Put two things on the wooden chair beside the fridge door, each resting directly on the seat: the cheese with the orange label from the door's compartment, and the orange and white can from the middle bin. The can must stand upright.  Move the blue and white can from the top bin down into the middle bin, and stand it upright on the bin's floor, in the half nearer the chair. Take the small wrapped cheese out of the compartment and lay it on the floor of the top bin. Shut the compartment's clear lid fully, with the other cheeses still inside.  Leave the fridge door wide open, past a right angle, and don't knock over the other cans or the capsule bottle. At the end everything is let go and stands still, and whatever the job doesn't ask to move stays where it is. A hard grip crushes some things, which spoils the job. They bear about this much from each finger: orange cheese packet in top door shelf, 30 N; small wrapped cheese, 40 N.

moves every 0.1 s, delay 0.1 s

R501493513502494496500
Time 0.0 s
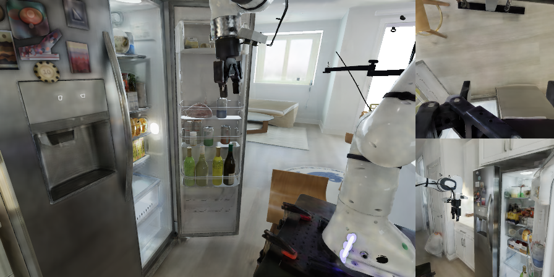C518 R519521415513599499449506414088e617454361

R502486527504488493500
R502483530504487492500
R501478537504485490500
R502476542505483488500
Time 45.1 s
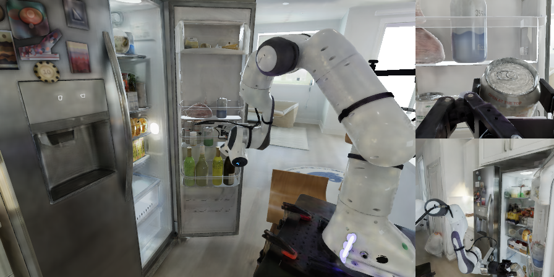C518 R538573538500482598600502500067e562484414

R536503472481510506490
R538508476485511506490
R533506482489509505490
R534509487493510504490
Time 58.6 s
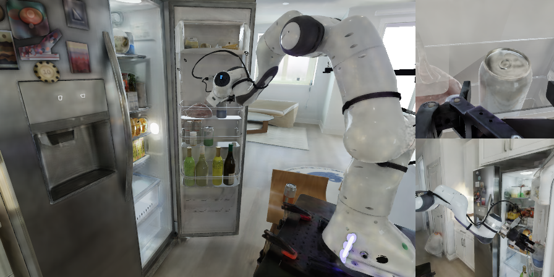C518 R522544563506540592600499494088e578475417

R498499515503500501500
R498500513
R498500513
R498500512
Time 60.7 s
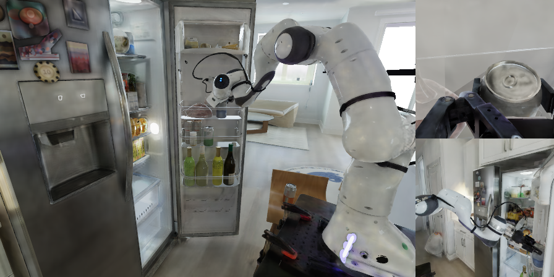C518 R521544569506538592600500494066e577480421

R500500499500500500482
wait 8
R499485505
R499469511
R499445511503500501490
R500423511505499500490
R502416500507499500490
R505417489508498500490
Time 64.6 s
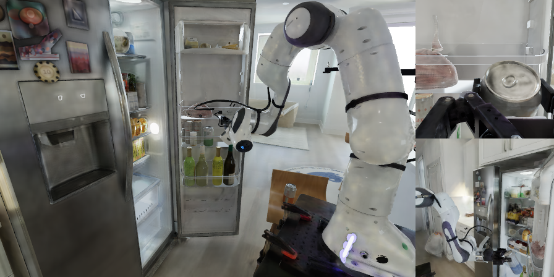C518 R533559531493478597600499507066e573473410

R491517527519499503490
R490513535521499503490e462562532
R491506536525499503490e462569531
R492502533528499502490
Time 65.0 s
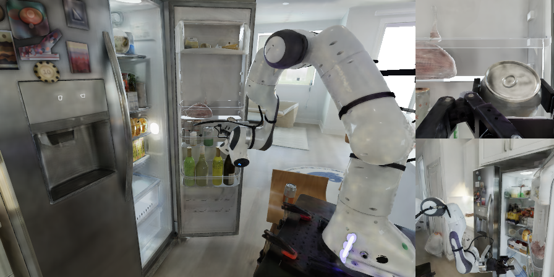C518 R533567538493464593600499507066e564488419

R490503531525499502490
R489505531521499502490
R490507534515500502490
R493507537511501503490
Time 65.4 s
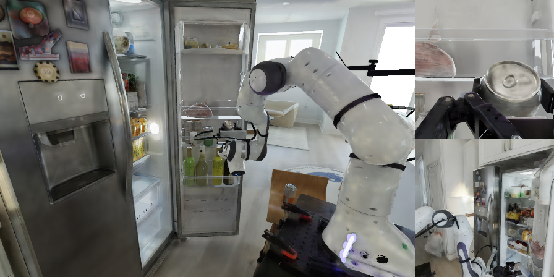C518 R531572545491450586600498509066e558504426

R497509540508501503490e495550515
R499511542506501503490e498548514
R499507539498502502490
R498503534491502502490
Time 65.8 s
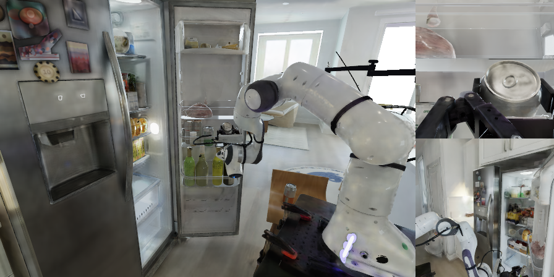C518 R529579557490448585599498510066e557516430

R499496528485502502490
R501489523481503501490
R502484518478503500490e509452490
R503480515477503499490e512447488
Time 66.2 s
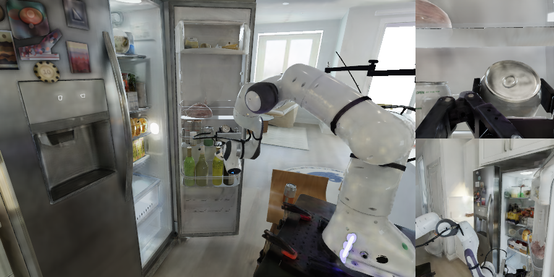C518 R527584564490462592599500510066e557515430

R505479510476502498490
R505481506476502497490
R504486504476502497490
R504490504476502497490
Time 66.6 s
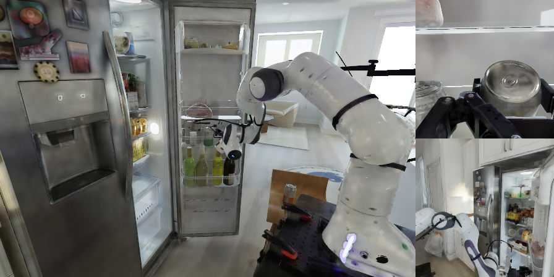C518 R527584569491491599600501510066e561504429

R505495507476502497490
R504498511476502497490
R502495511483502498490
R500495512486501499490
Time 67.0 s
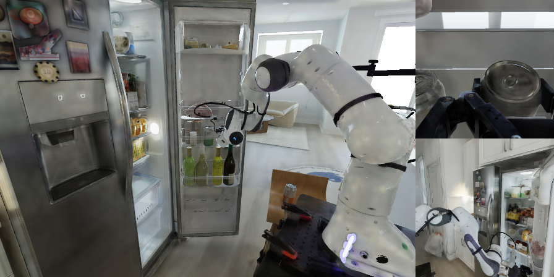C518 R528587570491518598600500509066e566498429

R498496511488501499490
R497498510488501499490
R497496511491501499490
R496497510494500499490
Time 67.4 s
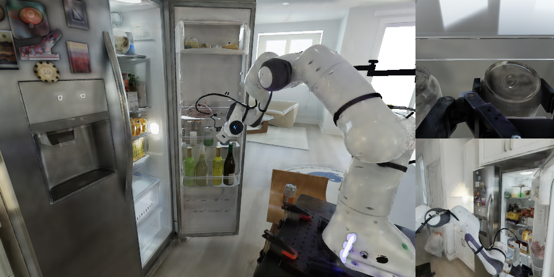C518 R529589571492530595600500508066e568499431

R497499509495500500490
R497501508496500500490
R497501507496500500490
R497500506
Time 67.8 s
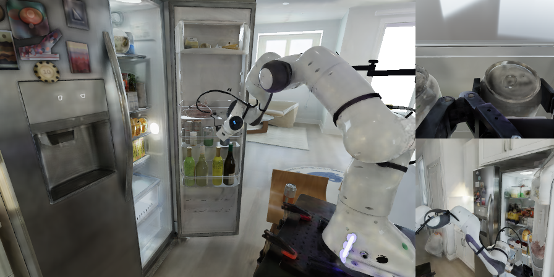C518 R529590571492536593600500508066e569500432

R497500505
R497500504
R497500504
R498500504
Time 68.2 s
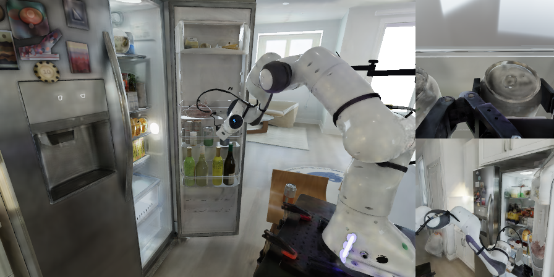C518 R528590572492538592600500508066e570500433

R499500503
hold
hold
hold
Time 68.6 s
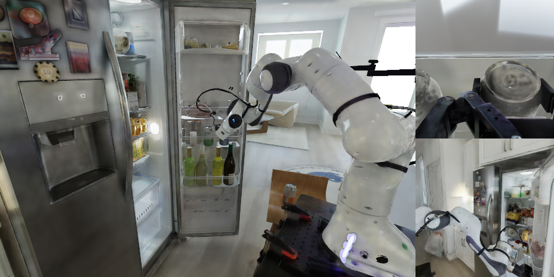C518 R528590573492538592600500508066e570501433

hold
hold
R501500499500500500514
R501500499500500500514
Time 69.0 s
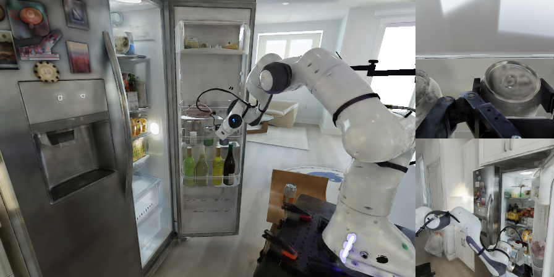C518 R528590573492538592600500508066e570501434

R501500499500500500514
R501500499500500500507
hold
hold
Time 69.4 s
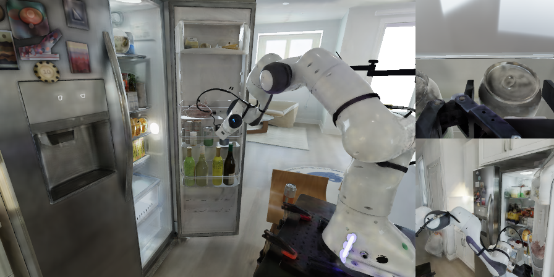C518 R528590573492538592600500508080e570500433

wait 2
R501497489
R501495480500501501500
R502491466500503506500
R503484454500505510500
R504478446501506513500
R505478454501505511500
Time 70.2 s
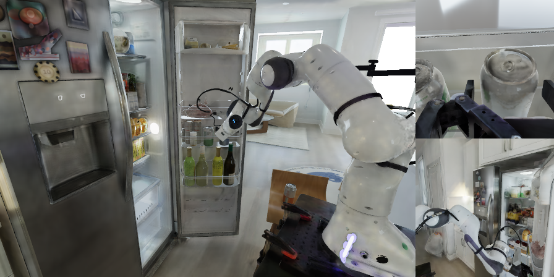C518 R528590565492539592600507505080e571495430

R506473456501506514500
R507468458500508517500
R507462462500509521500
R506458466499510524500
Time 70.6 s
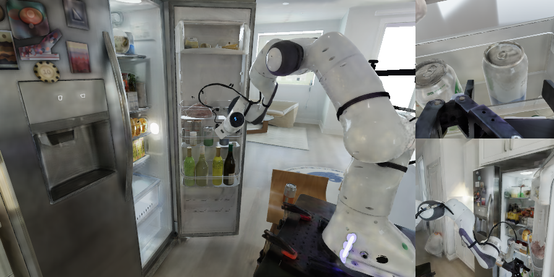C518 R528585556492540591598522499080e573485424

R506455469499511525500
R507455472498512526500
R508456473497513527500
R508457473496513527500
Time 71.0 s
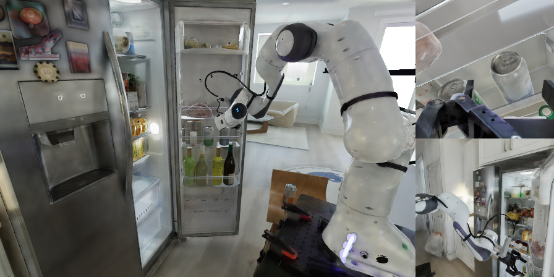C518 R527573550491540591589544490080e578476418

R508459474496513527507
R507459474496512528507
R507460474496512528506
R507460474495512528500
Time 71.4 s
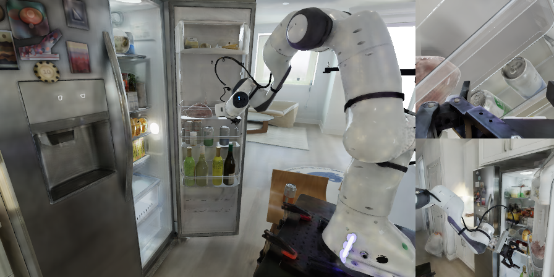C518 R527561545491541591573565479088e583470412

R507461474495512527500
R506461475495512527500
R506461476496512527500
R505462478496512527500
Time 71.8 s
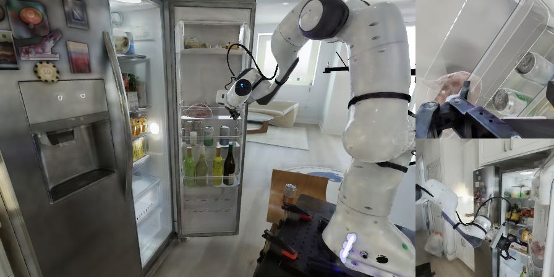C518 R527551541489542590554578470088e587465406

R505462479496512526500
R504463480495512526500
R503463482495512525500
R503463483495511525500
